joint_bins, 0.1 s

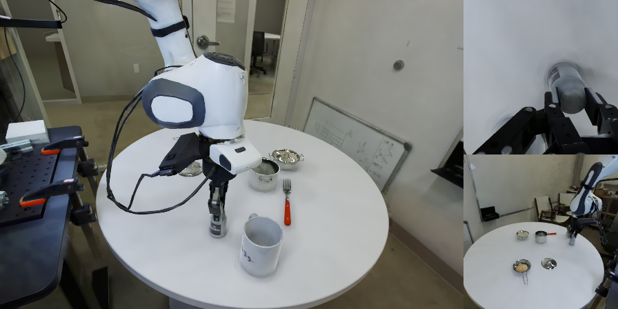R joints -19 40 -4 -124 7 165 3, 491 -218 67, 0 0 -100, 52 85 0, 31. Camera 329 -599 475, 38 77 -51, 91 -40 6

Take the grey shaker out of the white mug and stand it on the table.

128 128 128 128 128 128 128 167
